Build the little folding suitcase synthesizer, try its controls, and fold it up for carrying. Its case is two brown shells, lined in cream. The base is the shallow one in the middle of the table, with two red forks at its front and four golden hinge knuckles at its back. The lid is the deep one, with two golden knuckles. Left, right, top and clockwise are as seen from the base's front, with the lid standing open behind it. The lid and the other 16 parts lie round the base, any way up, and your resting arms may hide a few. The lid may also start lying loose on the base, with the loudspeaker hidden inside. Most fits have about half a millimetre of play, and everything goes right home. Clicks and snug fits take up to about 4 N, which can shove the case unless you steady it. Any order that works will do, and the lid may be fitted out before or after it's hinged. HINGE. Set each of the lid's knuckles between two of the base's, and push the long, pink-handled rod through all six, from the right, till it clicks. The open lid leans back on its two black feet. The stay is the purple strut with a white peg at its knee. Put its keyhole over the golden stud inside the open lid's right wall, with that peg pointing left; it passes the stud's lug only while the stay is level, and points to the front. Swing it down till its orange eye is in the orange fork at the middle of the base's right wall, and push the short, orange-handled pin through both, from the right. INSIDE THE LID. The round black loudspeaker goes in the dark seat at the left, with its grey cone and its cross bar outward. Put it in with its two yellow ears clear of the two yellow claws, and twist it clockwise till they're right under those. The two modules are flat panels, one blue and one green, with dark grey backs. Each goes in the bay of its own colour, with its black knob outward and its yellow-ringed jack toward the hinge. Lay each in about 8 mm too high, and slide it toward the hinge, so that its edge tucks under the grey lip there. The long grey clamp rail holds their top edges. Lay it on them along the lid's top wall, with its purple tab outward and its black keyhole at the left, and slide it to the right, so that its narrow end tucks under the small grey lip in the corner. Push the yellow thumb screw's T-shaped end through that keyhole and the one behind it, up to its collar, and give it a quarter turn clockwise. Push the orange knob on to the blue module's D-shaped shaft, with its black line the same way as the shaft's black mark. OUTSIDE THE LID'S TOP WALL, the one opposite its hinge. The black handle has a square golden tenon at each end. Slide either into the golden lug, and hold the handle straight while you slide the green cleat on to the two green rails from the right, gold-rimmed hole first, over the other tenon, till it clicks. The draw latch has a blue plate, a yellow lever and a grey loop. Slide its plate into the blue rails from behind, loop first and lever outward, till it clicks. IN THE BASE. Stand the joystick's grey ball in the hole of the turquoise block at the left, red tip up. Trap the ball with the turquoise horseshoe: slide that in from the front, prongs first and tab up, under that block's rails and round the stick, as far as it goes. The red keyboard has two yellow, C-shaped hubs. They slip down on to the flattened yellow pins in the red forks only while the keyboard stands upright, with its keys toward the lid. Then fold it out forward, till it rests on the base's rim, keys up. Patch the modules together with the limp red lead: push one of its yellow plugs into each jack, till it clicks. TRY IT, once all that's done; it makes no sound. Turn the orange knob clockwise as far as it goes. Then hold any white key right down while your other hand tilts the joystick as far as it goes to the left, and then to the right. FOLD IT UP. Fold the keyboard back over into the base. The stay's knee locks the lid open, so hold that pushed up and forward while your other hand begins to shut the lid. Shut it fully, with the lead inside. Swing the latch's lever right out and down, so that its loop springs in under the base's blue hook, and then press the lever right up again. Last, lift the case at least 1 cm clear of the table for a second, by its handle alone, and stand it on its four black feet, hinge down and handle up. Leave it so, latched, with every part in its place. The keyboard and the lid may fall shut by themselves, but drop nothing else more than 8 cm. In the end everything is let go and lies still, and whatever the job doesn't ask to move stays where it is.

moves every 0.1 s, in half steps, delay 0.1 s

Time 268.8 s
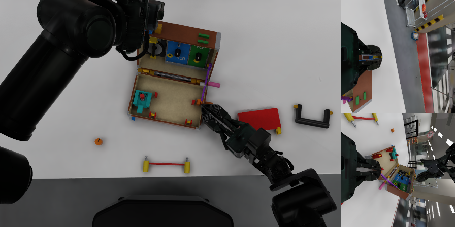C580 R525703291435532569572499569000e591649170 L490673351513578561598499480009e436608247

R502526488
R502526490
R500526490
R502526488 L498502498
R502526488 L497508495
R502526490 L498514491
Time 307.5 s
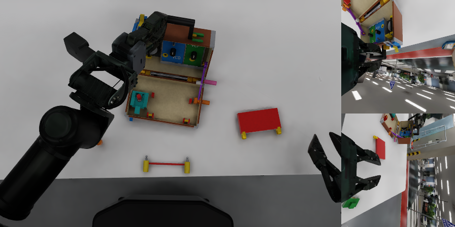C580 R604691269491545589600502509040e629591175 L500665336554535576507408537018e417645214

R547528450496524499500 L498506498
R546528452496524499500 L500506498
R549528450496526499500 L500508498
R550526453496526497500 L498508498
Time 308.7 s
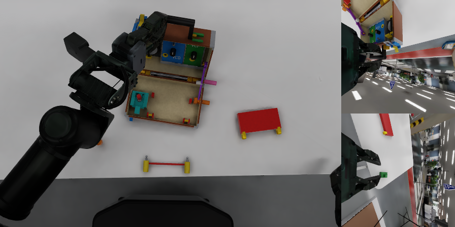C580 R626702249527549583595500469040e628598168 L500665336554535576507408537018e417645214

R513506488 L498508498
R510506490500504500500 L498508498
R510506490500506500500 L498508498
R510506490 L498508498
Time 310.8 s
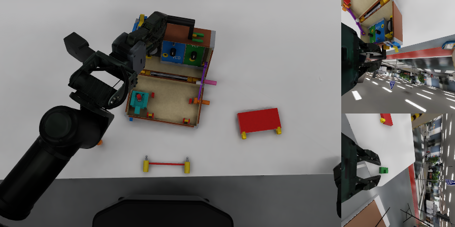C580 R632709252531550580593500464040e626604165 L500665336554535576507408537018e417645214

R505504517 L498508498
R504502511 L498508498
R503500507500500500460 L498508498
R501498504500500500460 L498508498
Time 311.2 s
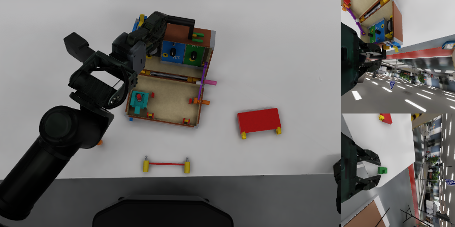C580 R633710254531550580593500463035e625606164 L500665336554535576507408537018e417645214

R499496504502500500471 L498508498
R499496504502500500474 L498508498
R499498504500500500474 L498508498
R500498502500500500474 L498508498
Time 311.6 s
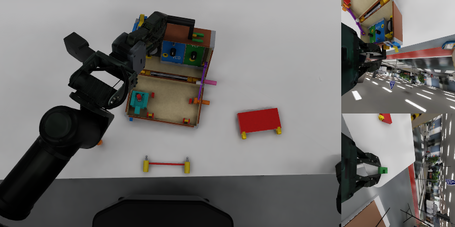C580 R633710254531550580593500463027e626605165 L500665336554535576507408537018e417645214

L498508498
L498508498
L498508498
L498508498
L498508498
L498508498
L498508498
L498508498
R500468500 L498508498
R500436500 L498508498
R474426517496506499490 L498508498
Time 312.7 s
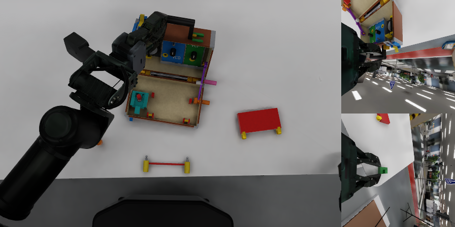C580 R634702255532549581593501462027e627600168 L500665336554535576507408537018e417645214

R450432527494514501490 L498508498
R433450542495516503490 L498510498
R434472546495516503490 L498510498
R435476548497518504490 L498508498
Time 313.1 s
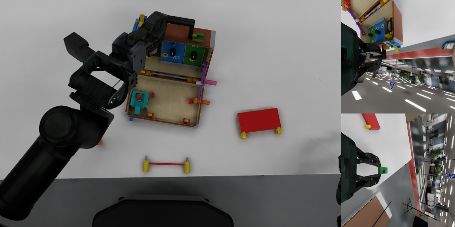C580 R624693261543554573587497451027e628594174 L500665336554535576507408537018e417645214

R460482535499510504490 L498510498
R458480537499508506490 L498510498
R452484535495514505490 L498510498
R437474551496514507490 L498510498
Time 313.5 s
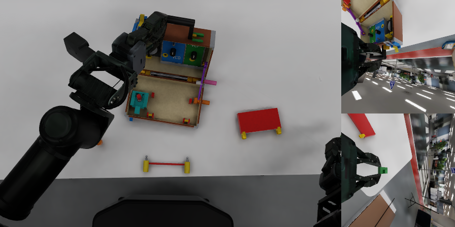C580 R615691267548558566582497443027e627602172 L500665336554535576507408537018e417645214

R460482535499508506490 L498510498
R462478537501506506490 L498510498
R452484535495510507490 L498510498
R437476549496510511490 L498510498
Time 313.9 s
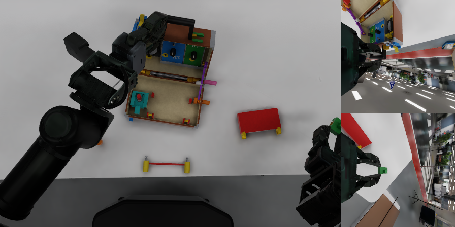C580 R606688273551562560578497437027e623613172 L500665336554535576507408537018e417645214

R460482535498506508490 L498510498
R462484535498502508490 L498510498
R452488535492504509490 L498510498
R442478548494506511490e456560546 L498510498
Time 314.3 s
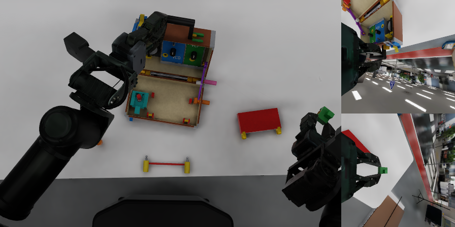C580 R597685280549568555575499434027e618623177 L500665336554535576507408537018e417645214

R463484533498502508490 L498510498
R465484534498500508490 L498510498
R454486536494500509490 L498512498
R440478547494498511490 L499512496
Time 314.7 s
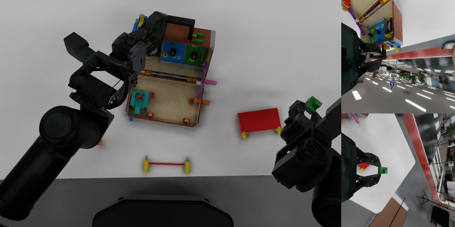C580 R588681287545573552574502433027e612629185 L500665336554535576507407537018e417645214

R463488531497498505490 L499512496
R467484534497496504490 L499510496
R452488535495494507490e514444576 L498510498
R450476547495492505490 L498510498
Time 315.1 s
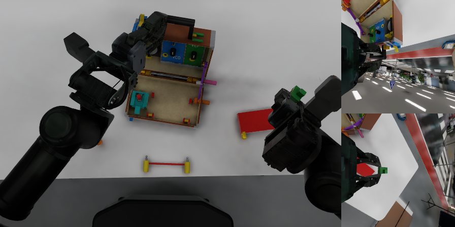C580 R580679292540577550575503434027e611628195 L500665336554535576507407537018e417645214

R468486530497494504490 L498510498
R467484532499494504490 L498510498
R452488535495490505490 L498510498
R440480545496486507490 L498508498
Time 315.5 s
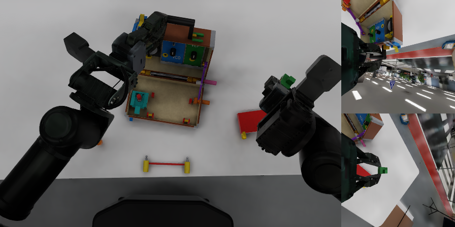C580 R572676299534580549579504438027e610623205 L500665336554535576507407537018e417645214

R466486530499492504490 L500508498
R466486530500490502490e487484534 L500508498
R452486537496486501490e481478545 L498508498
R442478548498482502490 L500508498
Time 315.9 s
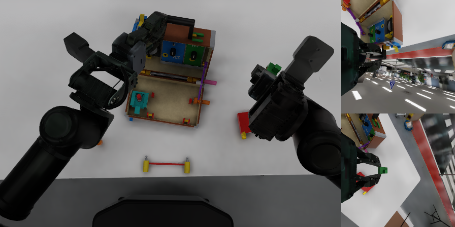C580 R563673305528582550583505445027e606621212 L500665336554535576507407537018e417645214

R464486530500488502490 L500506498
R466488528500488500490 L500506498
R452488537500482500490 L500506500
R440480545500478500490e473470546 L500506500
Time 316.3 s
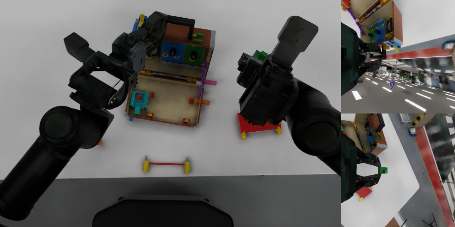C580 R552670313520583553589506456027e601618220 L500665336554535576507407537018e417645214

R466488528500488498490e488470532 L500506500
R468484530503486495490 L500506498
R452486535503478495490 L500506498
R445480542503476495490 L500506498
